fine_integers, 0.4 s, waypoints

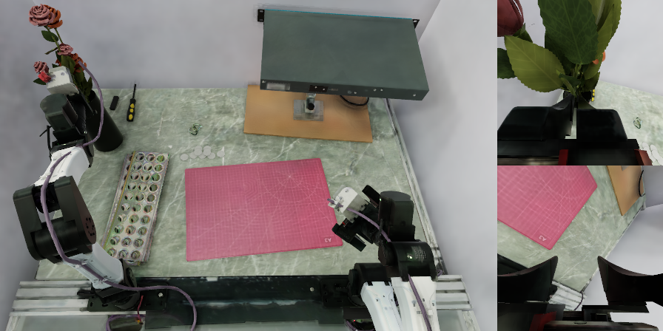R 164 -307 137, 70 15 -70, 63 -60 49, 86. L 496 457 238, 96 26 -8, 27 -96 6, 4. Camera -170 6 949, 52 -2 -85, -2 -100 1
16436,-30728,13707,23982,12759,10973,8580,49571,45720,23833,-21797,-3627,-20366,387

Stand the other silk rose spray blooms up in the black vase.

16449,-30721,13726,23976,12757,10986,8580,49536,45647,24064,-21804,-3623,-20390,0
